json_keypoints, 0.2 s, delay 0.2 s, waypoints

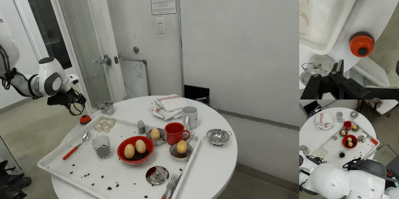R 663 398 128, 28 18 -94, -51 86 1, 82. Camera 154 -534 620, 70 54 -46, 55 -82 -13
{"arm": {"points": [628.7, 376.8, 241.2, 688.7, 354.5, 127.7, 636.4, 441.8, 128.5]}}

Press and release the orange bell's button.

{"arm": {"points": [633.3, 378.8, 250.9, 695.4, 354.7, 138.1, 641.9, 444.9, 138.2]}}
